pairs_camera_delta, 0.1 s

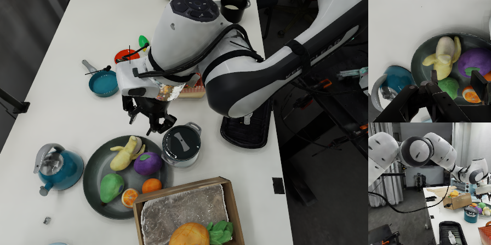R -113 8 571, -38 51 77, 83 55 5, 50. Camera 677, 0 -45 -89

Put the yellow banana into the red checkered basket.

position x=-5 y=+10 z=+3 rotation rx=+0.3 ry=-0.4 rz=-0.3 grip=+1
